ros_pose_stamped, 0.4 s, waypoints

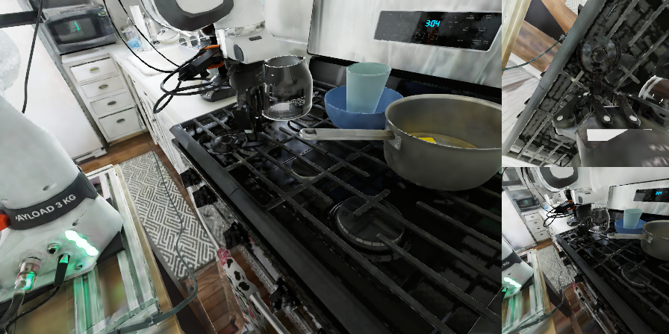R 395 -40 76, 0 0 -100, 79 62 0, 37. Camera 152 -463 356, 36 70 -61, 83 -54 -13
pose: {position: {x: 0.3948, y: -0.0404, z: 0.0760}, orientation: {x: -0.437, y: -0.899, z: 0.000, w: 0.000}}
gripper: {position: 0.0369}

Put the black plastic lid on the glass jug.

pose: {position: {x: 0.3945, y: -0.0415, z: 0.0470}, orientation: {x: -0.440, y: -0.898, z: 0.000, w: 0.002}}
gripper: {position: 0.0370}
